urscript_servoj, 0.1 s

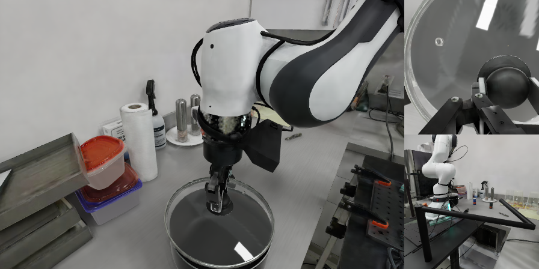R joints 23 23 18 -123 -14 144 31, 429 374 183, 0 0 -100, -33 95 0, 46. Camera 246 656 523, 56 -68 -48, -77 -64 1
servoj([0.4009, 0.3956, 0.3063, -2.1475, -0.2404, 2.5123, 0.5459])
rq_move(120)

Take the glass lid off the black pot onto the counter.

servoj([0.3856, 0.3701, 0.3174, -2.1628, -0.2284, 2.5035, 0.5278])
rq_move(237)
